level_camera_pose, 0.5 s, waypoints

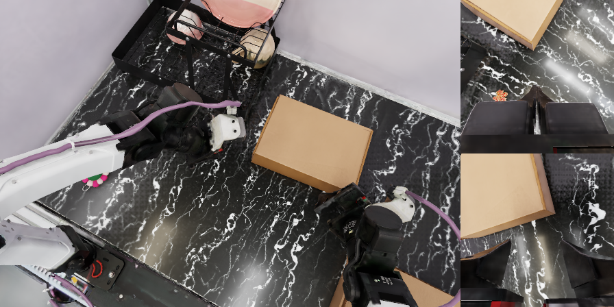R 245 683 122, 21 65 73, 73 39 -56, 86. L -33 638 238, 70 71 10, 15 -1 -99, 0. Camera 750, -1 94 35, 100 1 0
R561671281521565573573539444086 L492659310570571510515499401000

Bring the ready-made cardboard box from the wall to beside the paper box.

R562664286521557580573545449086
